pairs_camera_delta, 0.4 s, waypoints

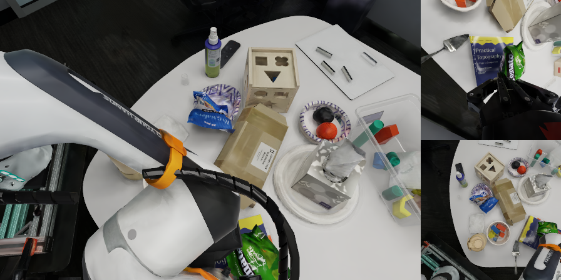R 42 271 509, 25 33 91, 95 -27 -17, 7. Camera 739, 0 -45 -89

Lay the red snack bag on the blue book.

position x=+24 y=+61 z=+0 rotation rx=+1.4 ry=+2.1 rz=+7.5 grip=-1
